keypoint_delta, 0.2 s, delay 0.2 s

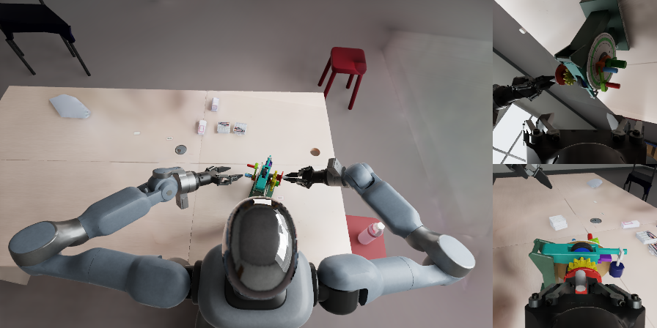R 179 1045 568, -79 55 27, 31 -1 95, 15. L -31 957 546, 79 42 45, -61 45 65, 80. Camera 1247, 1 85 52, 100 -1 0

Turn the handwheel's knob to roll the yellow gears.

R497505492503498513494499484 L500500500497502503503498497
